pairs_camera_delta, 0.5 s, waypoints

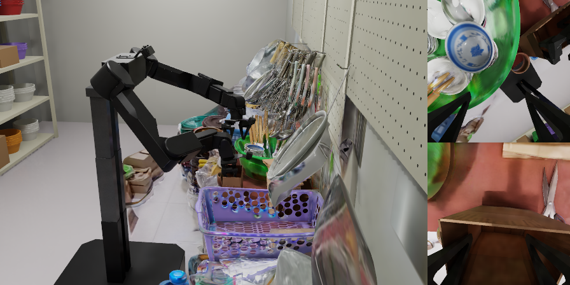R 79 149 1837, 19 92 36, -3 37 -93, 94. L 108 -20 1995, 1 99 15, -69 12 -72, 98. Camera 853, 0 -94 -34

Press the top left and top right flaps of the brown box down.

R: position x=+2 y=+2 z=-7 rotation rx=-0.5 ry=+1.7 rz=+0.8 grip=+6 | L: position x=+1 y=-1 z=+0 rotation rx=-0.1 ry=+0.0 rz=+0.0 grip=+2
